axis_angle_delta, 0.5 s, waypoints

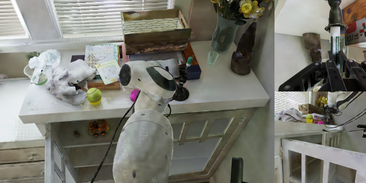R 667 -411 141, 31 -83 -46, 94 35 0, 16. Camera 93 -17 757, 63 -21 -74, -31 -95 0

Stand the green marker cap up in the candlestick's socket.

position: -0.3 1.0 -1.1; rotation: -0.94 -0.35 0.01 7.6; gripper: 0.0
